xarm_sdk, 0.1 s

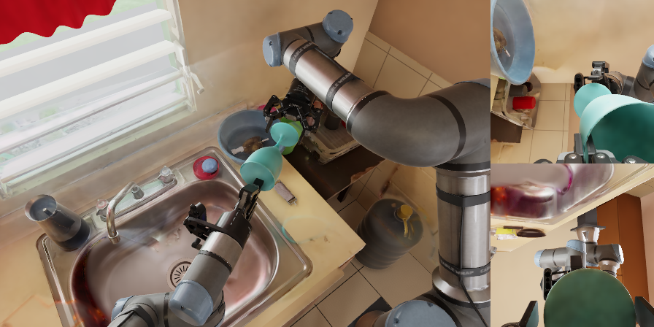R 506 -362 414, -48 84 -26, -87 -50 0, 88. L 430 -230 407, 50 -86 -13, 7 -11 99, 6. Camera 128 18 1050, 47 -33 -82, -57 -82 0
right.set_servo_cartesian([505.6, -362.2, 414.5, -179.5, 75.0, -59.5])
right.set_gripper_position(850)
left.set_servo_cartesian([430.1, -229.6, 406.6, 97.4, 0.0, 30.2])
left.set_gripper_position(61)

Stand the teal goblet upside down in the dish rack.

right.set_servo_cartesian([505.0, -361.2, 414.1, -179.5, 75.1, -59.5])
right.set_gripper_position(848)
left.set_servo_cartesian([430.2, -229.6, 406.4, 97.4, 0.0, 30.2])
left.set_gripper_position(0)
